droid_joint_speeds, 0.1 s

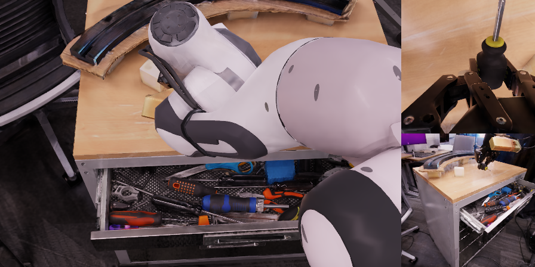R joints 2 19 13 -117 -32 148 64, 646 149 63, 33 -13 -93, 40 91 1, 30. Camera 47 231 871, 53 -8 -84, -15 -99 0

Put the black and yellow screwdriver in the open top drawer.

[0.00, 0.02, -0.01, 0.01, 0.06, 0.01, -0.04, 1.00]
